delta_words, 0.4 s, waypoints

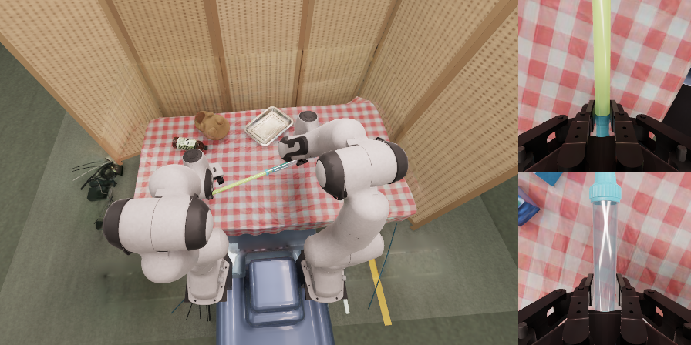R 179 1105 665, -1 100 0, 39 0 -92, 25. L -240 1106 488, 0 100 0, 39 -1 -92, 17. Camera 1212, -1 88 48, 100 1 0

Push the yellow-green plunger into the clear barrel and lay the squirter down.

R left 76 down 1 near 25 tipaway 0 close 25 L right 62 away 35 tipaway 0 close 17
